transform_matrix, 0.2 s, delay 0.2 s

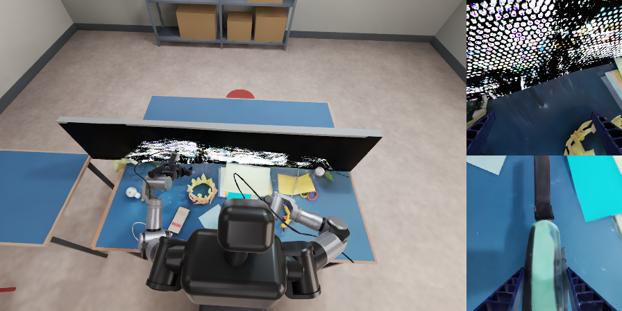R 299 -106 71, 17 33 -93, 89 -46 0, 45. L 535 322 200, 77 -21 -60, -27 -96 -1, 103. Camera -95 9 1275, 55 1 -83, 4 -100 1
right matrix: 0.424 0.890 0.166 0.299 0.826 -0.455 0.331 -0.106 0.370 -0.003 -0.929 0.071; gripper: 0.045
left matrix: 0.580 -0.267 0.770 0.535 -0.166 -0.964 -0.210 0.322 0.798 -0.006 -0.603 0.200; gripper: 0.103

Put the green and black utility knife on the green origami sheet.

right matrix: 0.552 0.804 0.221 0.416 0.746 -0.594 0.300 -0.116 0.372 -0.001 -0.928 0.075; gripper: 0.000
